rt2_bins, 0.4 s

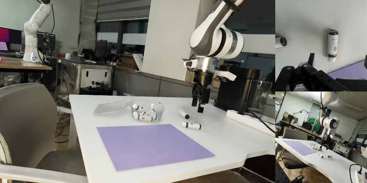R 611 -70 89, 0 0 -100, -95 30 0, 88. Camera -11 384 275, 94 -28 -19, -25 -96 13

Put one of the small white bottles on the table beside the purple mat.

0 128 128 128 128 128 128 1
